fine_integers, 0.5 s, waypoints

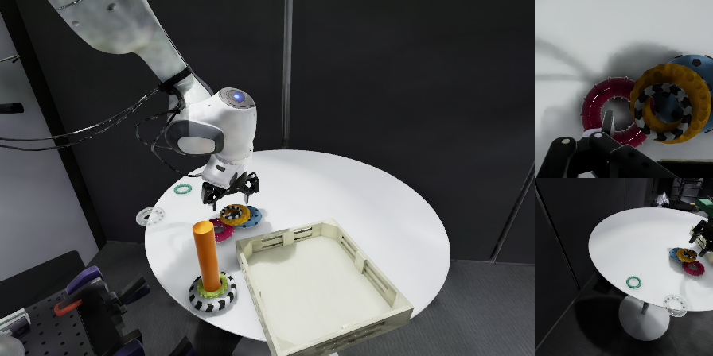R 550 53 85, 11 32 -94, 94 -35 0, 88. Camera 185 -484 536, 60 63 -49, 72 -69 0
54966,5288,8526,-23956,-16592,-4114,8760

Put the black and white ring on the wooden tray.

55605,5833,6451,-23884,-16674,-4203,8760
